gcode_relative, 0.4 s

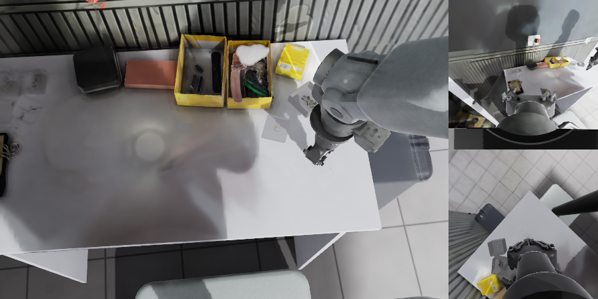R 416 -209 27, 0 0 -100, -70 71 0, 5. L 297 449 200, 75 -32 -58, -38 -93 2, 89. Camera 112 4 915, 36 -3 -93, -9 -100 0

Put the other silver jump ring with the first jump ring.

T1 G91 G1 X20.2 Y-12.7 Z8.6 A0.0 B0.0 C0.0 S0.0
T2 G91 G1 X0.0 Y0.0 Z0.0 A0.0 B0.0 C0.0 S89.4
